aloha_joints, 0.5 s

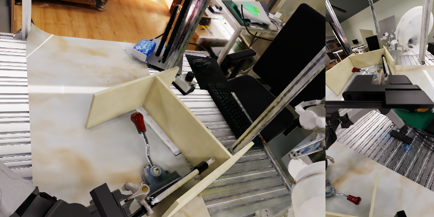R joints -42 136 102 30 -62 9, 543 -278 161, 93 35 -4, 33 -91 -23, 5. Camera 325 -509 765, 45 57 -68, 89 -30 34
[-0.727, 2.382, 1.782, 0.516, -1.086, 0.159, 0.07]

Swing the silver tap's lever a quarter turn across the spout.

[-0.746, 2.468, 1.969, 0.405, -1.231, 0.043, 0.00]
